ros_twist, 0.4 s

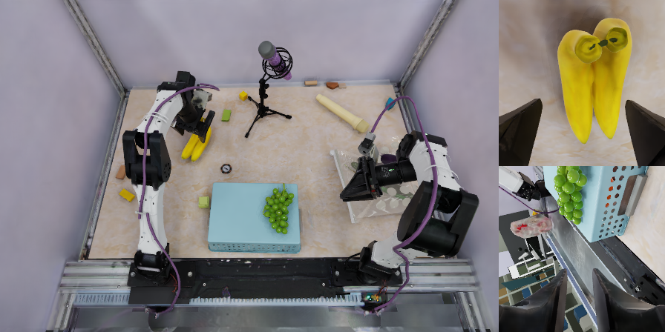R 180 -231 183, 3 88 -48, 5 -48 -88, 25. L 472 245 64, 21 -9 -97, -39 -92 0, 84. Camera -159 13 964, 48 3 -87, 0 -100 -3

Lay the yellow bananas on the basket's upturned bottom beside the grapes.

right_twist: {linear: {x: 0.002, y: 0.000, z: 0.000}, angular: {x: 0.00, y: 0.00, z: 0.00}}
right_gripper: {position: 0.024}
left_twist: {linear: {x: -0.001, y: 0.001, z: -0.027}, angular: {x: -0.01, y: 0.00, z: 0.00}}
left_gripper: {position: 0.084}
